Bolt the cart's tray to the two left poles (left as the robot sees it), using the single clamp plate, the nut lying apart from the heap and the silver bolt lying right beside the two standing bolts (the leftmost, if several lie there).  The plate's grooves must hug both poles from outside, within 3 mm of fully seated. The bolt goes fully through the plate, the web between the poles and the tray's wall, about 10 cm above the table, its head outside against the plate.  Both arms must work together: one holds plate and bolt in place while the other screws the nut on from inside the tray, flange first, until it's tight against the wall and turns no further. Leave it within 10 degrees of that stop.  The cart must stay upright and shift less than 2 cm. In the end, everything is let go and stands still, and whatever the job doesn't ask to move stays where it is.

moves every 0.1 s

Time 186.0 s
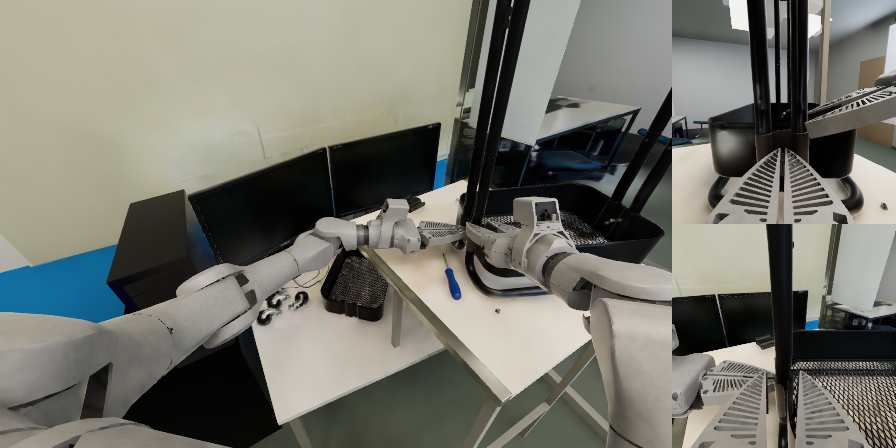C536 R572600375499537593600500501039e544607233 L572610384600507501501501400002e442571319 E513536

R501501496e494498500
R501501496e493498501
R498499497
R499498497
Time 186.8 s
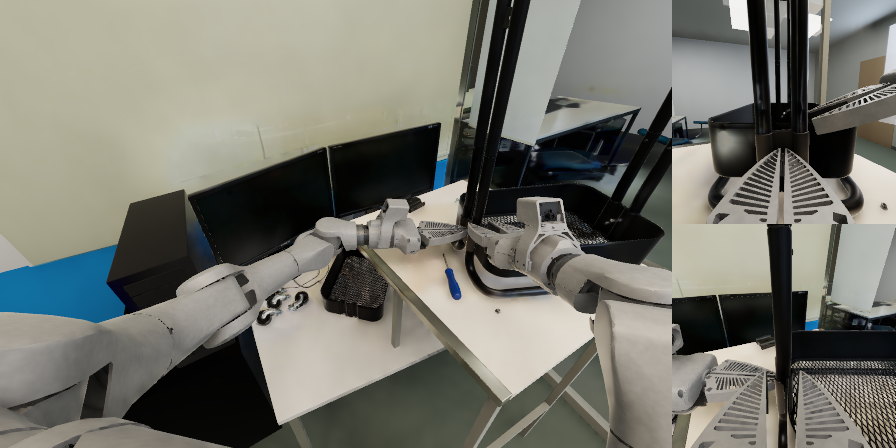C536 R572598373499537593600500501039e543607232 L572610384600507501501501400002e442571319 E513536

R500501497
R500502498
R501502499e496499501
R501502499e496499502
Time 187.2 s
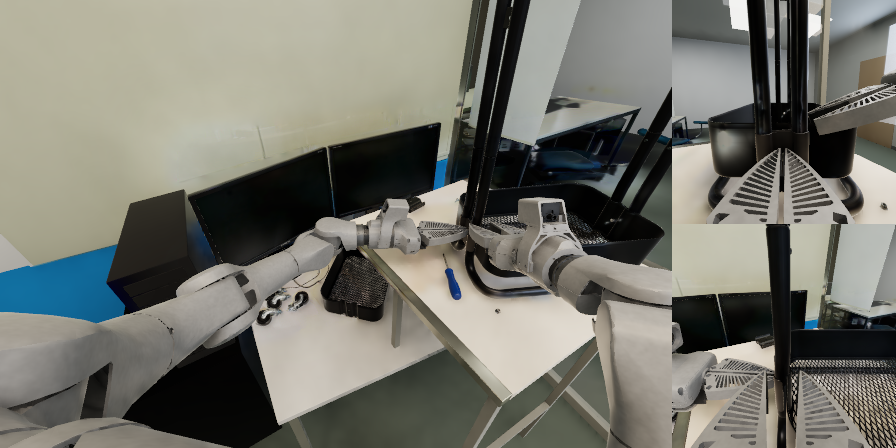C536 R572599373499537593600500501039e542607232 L572610384600507501501501400002e442571319 E513536

hold
hold
hold
hold
R500499496
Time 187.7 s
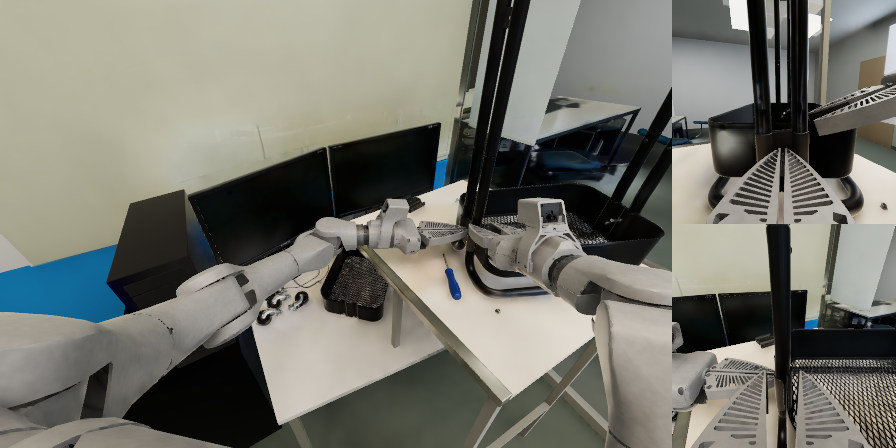C536 R572599373499537593600500501039e542607232 L572610384600507501501501400002e442571319 E513536

R500497493500498500500
R503493483501497500500
R505491475501496500500
R504492465501494501500
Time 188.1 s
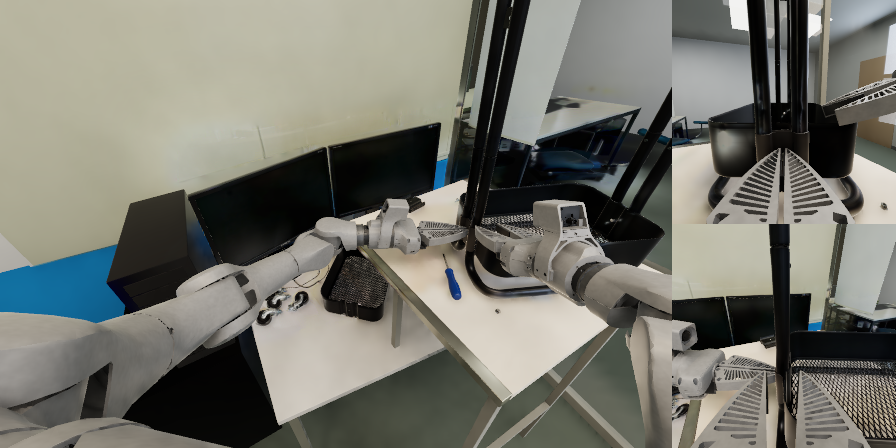C536 R573596365495536593600500506039e545608227 L572610384600507501501501400002e442571319 E513536

R505493459501493501500e505501471
R505504457501493500493e497497464
R505514459500493500493
R502530468498495500492
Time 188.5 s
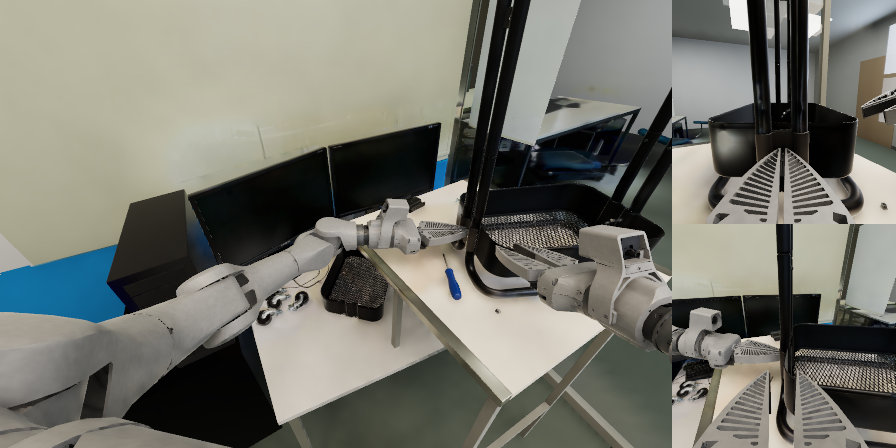C536 R575598349485535593599499516030e545607214 L572610384600507501501501400002e442571319 E513536

R502539477497497499500
R502547484495498500500
R502548489495499500500
R501540493496500500500
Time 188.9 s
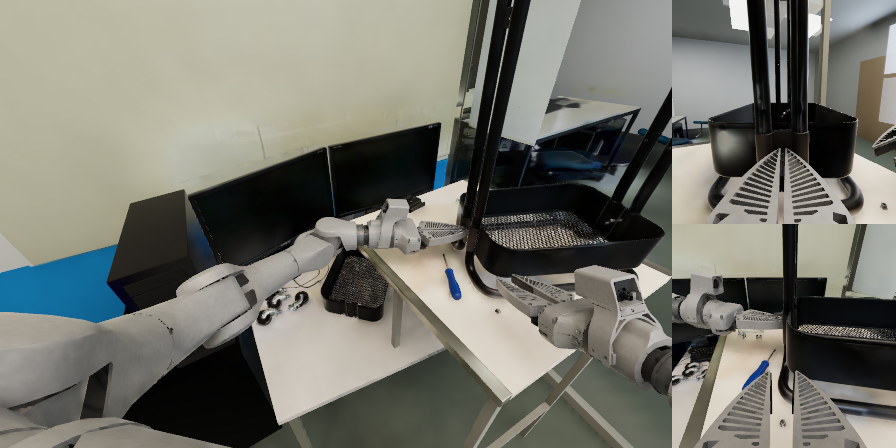C536 R576615344483540590598499518028e541604204 L572610384600507501501501400002e442571319 E513536

R501533494e502495482
R500527495e505496483
R501526495498500499500
R502519496
